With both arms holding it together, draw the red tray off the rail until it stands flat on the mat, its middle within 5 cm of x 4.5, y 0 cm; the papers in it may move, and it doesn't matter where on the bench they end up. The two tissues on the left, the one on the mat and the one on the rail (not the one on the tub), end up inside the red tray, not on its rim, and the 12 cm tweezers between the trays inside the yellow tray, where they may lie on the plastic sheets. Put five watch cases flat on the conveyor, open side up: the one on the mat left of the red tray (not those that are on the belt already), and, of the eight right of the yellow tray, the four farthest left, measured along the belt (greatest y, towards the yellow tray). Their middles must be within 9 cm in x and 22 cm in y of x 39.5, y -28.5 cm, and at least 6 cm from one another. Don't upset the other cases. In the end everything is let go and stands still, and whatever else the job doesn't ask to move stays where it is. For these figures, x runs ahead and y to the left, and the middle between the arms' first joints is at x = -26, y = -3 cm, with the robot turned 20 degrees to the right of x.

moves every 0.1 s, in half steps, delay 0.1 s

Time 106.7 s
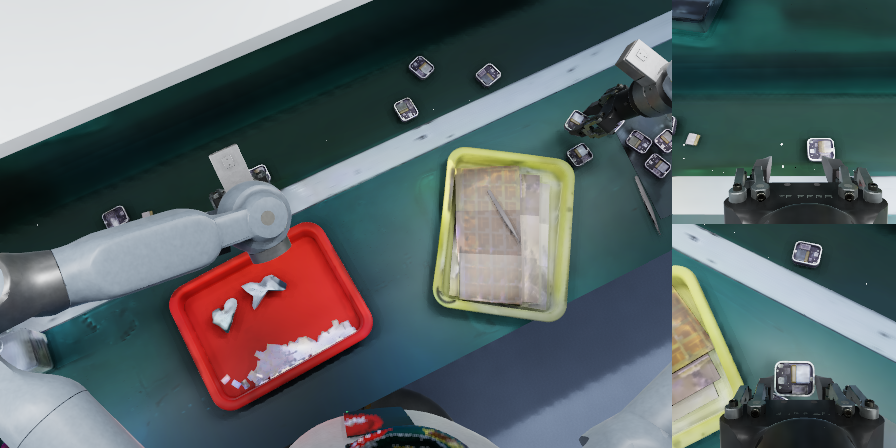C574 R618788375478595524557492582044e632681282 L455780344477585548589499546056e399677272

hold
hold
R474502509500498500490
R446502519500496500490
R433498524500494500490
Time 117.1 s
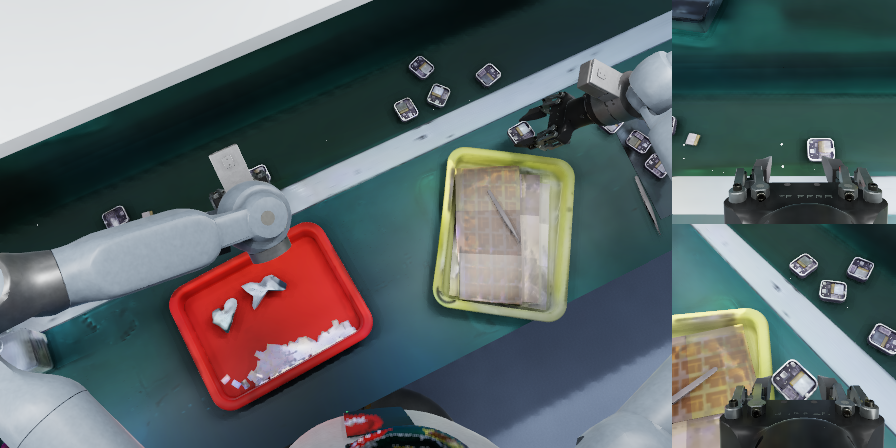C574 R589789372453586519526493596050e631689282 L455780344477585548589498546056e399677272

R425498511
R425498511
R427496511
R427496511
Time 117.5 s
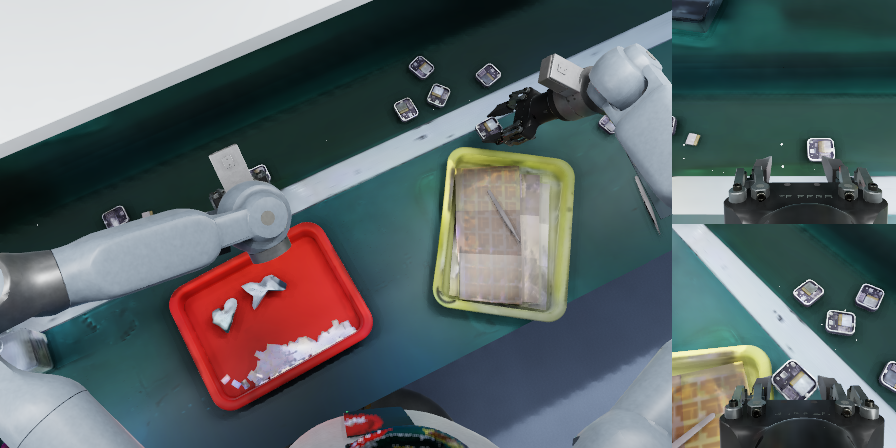C574 R574790374453586519526493596050e627691286 L455780344477585548589498546056e399677272

R426496513
R425496513
R426496513e474520520
R426498513e472522519
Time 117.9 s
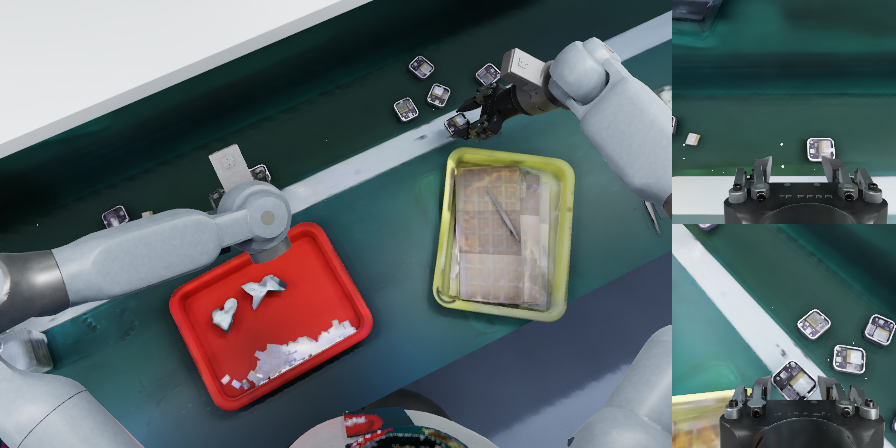C574 R559790377453586519526493596050e622692291 L455780344477585548589498546056e399677272

R427498511
R428498513
R428498513
R428500513
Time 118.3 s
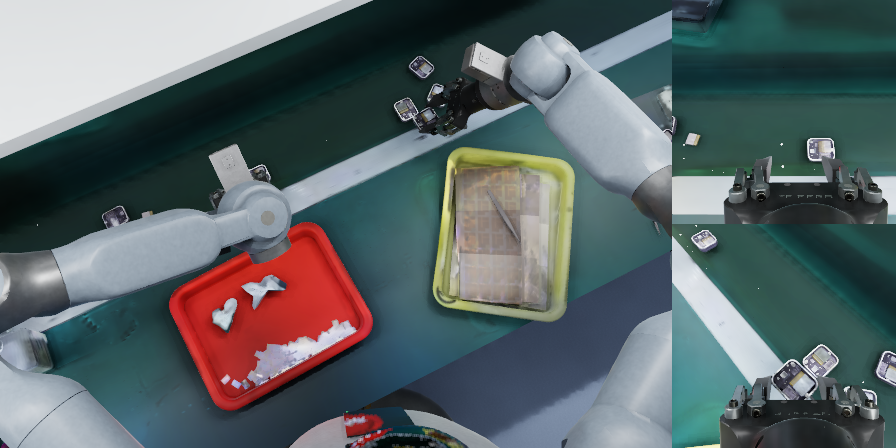C574 R544790379453586519526493596050e615695295 L455780344477585548589498546056e399677272

R433508512
R434516515
R437520513
R447536511
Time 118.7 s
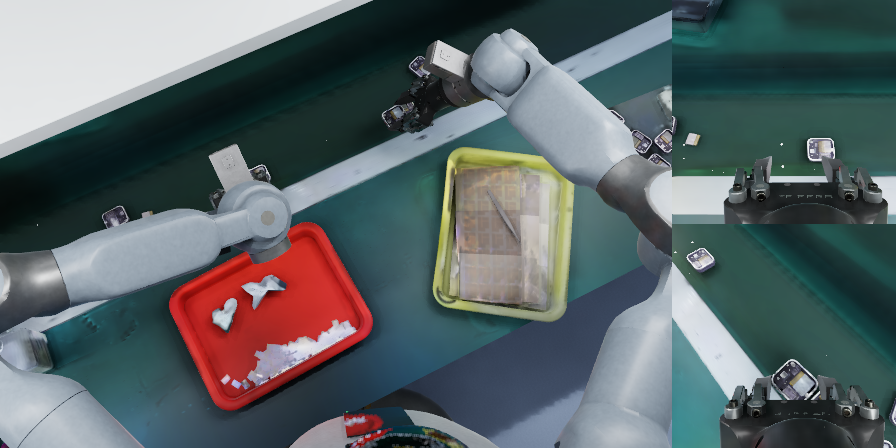C574 R530792381453586519526493596050e606698300 L455780344477585548589498546056e399677272

R462552509
R483556505
R495548505
R503526505500502500514
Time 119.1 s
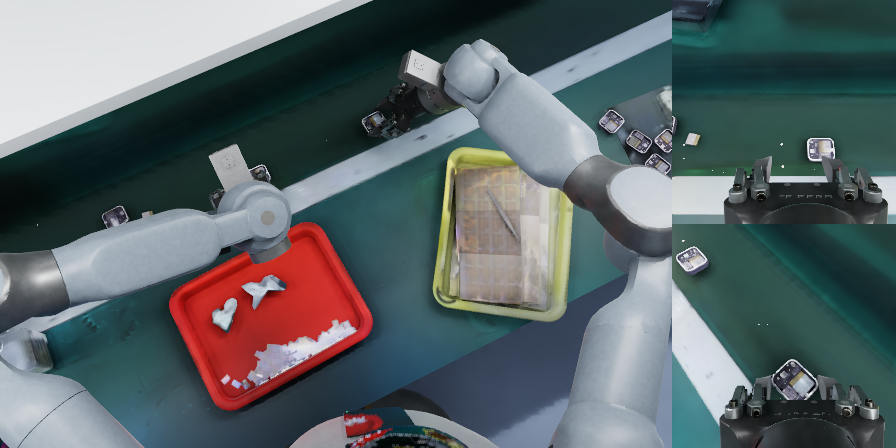C574 R523801382452586519526493596050e599703302 L455780344477585548589498546056e399677272

R504508503500502500514
R501498504500502500512
R499498504
R499498504
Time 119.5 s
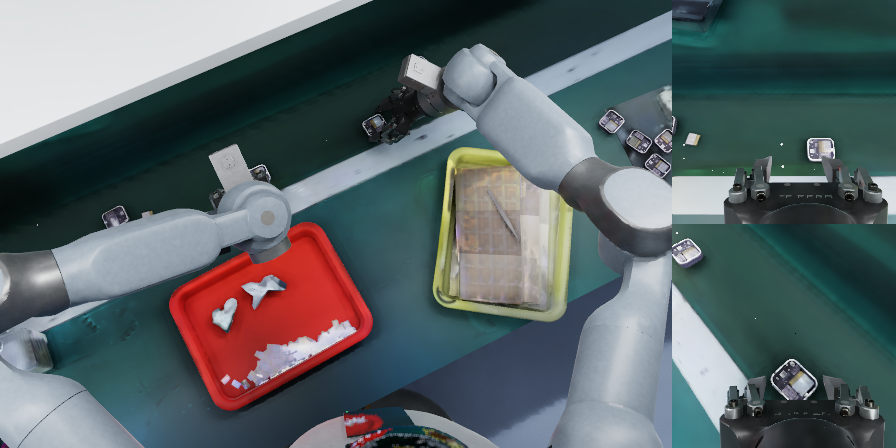C574 R523804382453586519526493596063e598704302 L455780344477585548589498546056e399677272

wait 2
R503474494
R506448489
R509420483
R509408475
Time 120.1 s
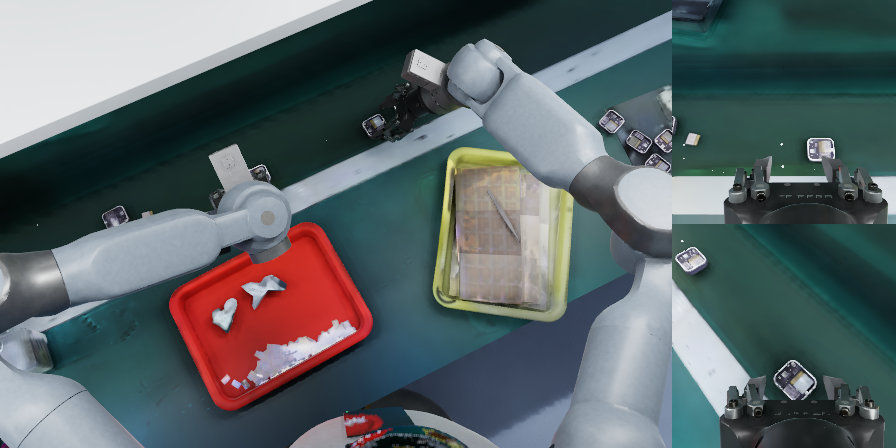C574 R524797381453586519527494596063e602701301 L455780344477585548589498546056e399677272

R504420478
R499438482
R499472486
R501490494
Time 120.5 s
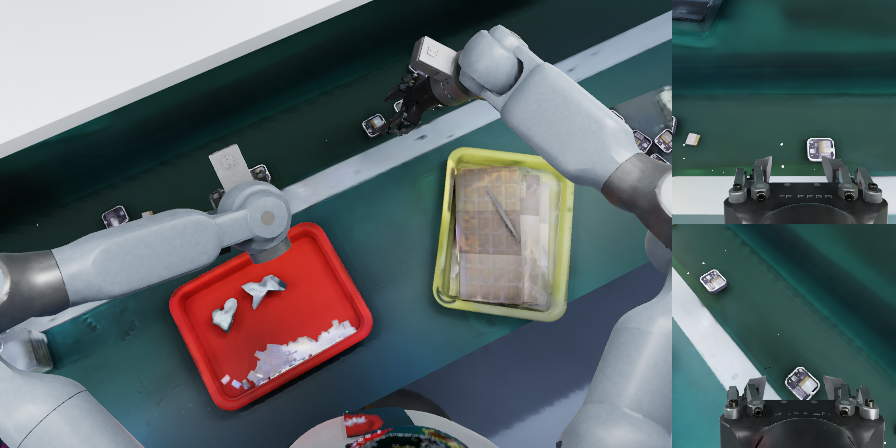C574 R526783378453586519527493596063e609694299 L455780344477585548589498546056e399677272

R501502496
R502502498
hold
hold
